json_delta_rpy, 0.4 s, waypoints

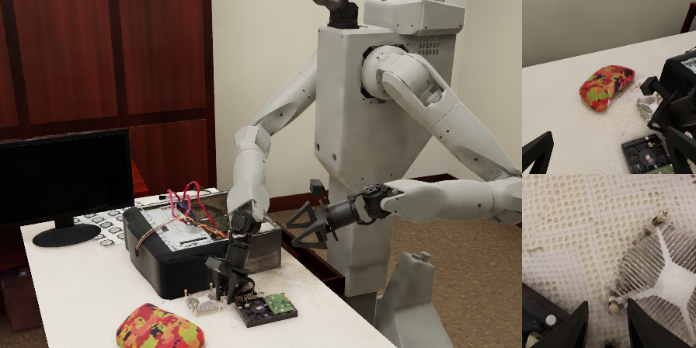R 563 281 34, 39 26 -88, 57 -82 1, 31. L 437 446 281, 90 -25 -36, -27 -96 0, 89. Base. Head 0 48. Camera 933 1581 881, -32 -88 -34, -94 34 0

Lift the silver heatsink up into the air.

{"right": {"position": {"x": 1.6, "y": 0.3, "z": 1.8}, "rotation": {"roll": 0.1, "pitch": -0.1, "yaw": -0.1}}, "left": {"position": {"x": 0.0, "y": -0.2, "z": 0.1}, "rotation": {"roll": 0.0, "pitch": 0.0, "yaw": -0.1}}, "base": {"forward": -0.1, "left": -0.1, "turn_left": 0.0}}
